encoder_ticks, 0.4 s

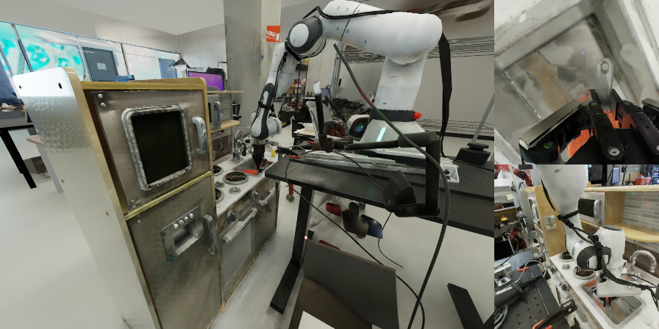R joints 2 67 -4 -103 10 167 -73, 551 -32 -23, -4 -2 -100, -90 44 3, 18. Camera 41 832 428, 53 -76 -38, -82 -57 0
2071,2807,2003,879,2157,3945,1217,18

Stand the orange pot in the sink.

2070,2839,2004,909,2157,3963,1219,4
